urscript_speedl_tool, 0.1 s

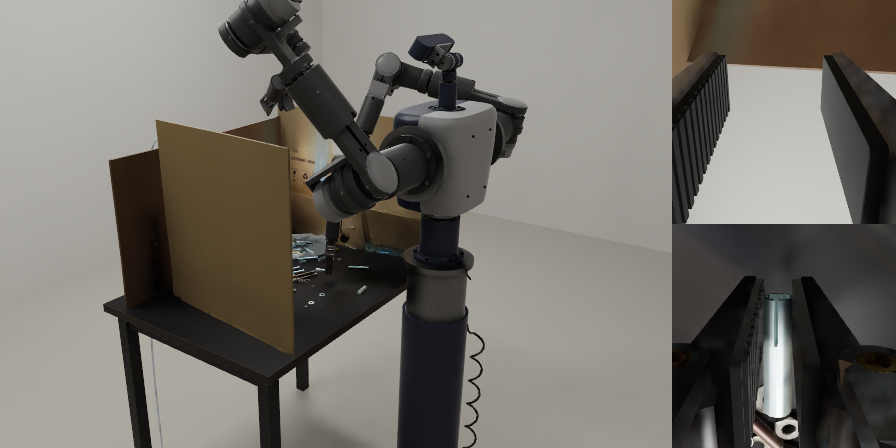R -22 827 1858, -10 99 -7, -4 -7 -100, 10. L -175 324 1843, -27 53 80, -86 25 -45, 33. Camera 870, 0 34 94, 100 0 0

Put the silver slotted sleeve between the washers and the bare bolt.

speedl(in_tool([0.074, 0.010, 0.053, 0.08, 0.22, 0.32]), a=5) # right
rq_move(255) # right
speedl(in_tool([0.000, 0.000, 0.000, 0.00, 0.00, 0.00]), a=5) # left
rq_move(138) # left
